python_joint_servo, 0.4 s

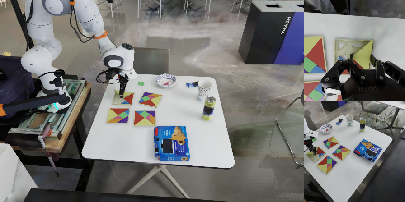R joints -9 15 24 -150 -8 153 20, 366 121 24, -17 -1 -98, -2 100 0, 59. Camera 650 -979 920, -6 76 -65, 100 8 0
arm.servo_j([-0.159, 0.255, 0.414, -2.611, -0.142, 2.675, 0.358])
arm.gripper.move(0.059)

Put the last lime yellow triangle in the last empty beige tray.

arm.servo_j([-0.145, 0.284, 0.405, -2.572, -0.160, 2.662, 0.386])
arm.gripper.move(0.056)
